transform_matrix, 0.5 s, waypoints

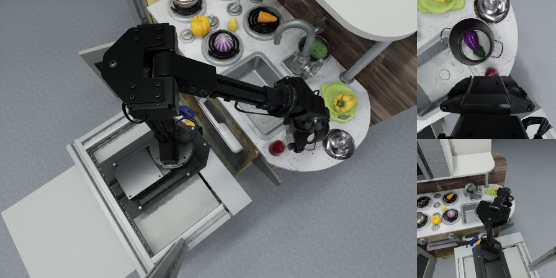R 244 -139 177, 14 -4 -99, -52 -85 -4, 48. Camera -4 -153 675, 16 22 -96, 81 -58 0
matrix: 0.840 -0.524 0.141 0.244 -0.525 -0.851 -0.039 -0.139 0.140 -0.041 -0.989 0.177; gripper: 0.048

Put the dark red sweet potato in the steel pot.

matrix: 0.738 -0.674 0.008 0.237 -0.675 -0.738 0.007 -0.142 0.001 -0.010 -1.000 0.112; gripper: 0.049
